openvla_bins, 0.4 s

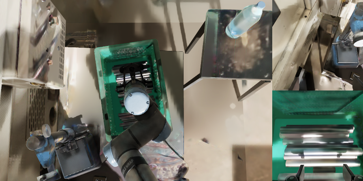R -8 -36 981, -3 -23 97, 99 -15 -1, 68. L -359 421 555, -14 -34 93, 94 -34 2, 88. Camera 1020, -2 -11 -99

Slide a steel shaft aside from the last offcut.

129 130 136 128 128 128 199 128 128 128 128 128 128 255
